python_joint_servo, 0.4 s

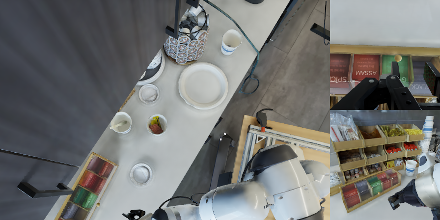R joints 10 7 23 -135 -82 152 112, 511 287 130, 64 -9 -76, 15 99 0, 36. Camera 393 120 1389, 6 -22 -97, -96 -27 0
arm.servo_j([0.172, 0.120, 0.406, -2.364, -1.430, 2.654, 1.957])
arm.gripper.move(0.036)

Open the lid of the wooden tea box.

arm.servo_j([0.262, 0.173, 0.333, -2.274, -1.674, 2.506, 2.172])
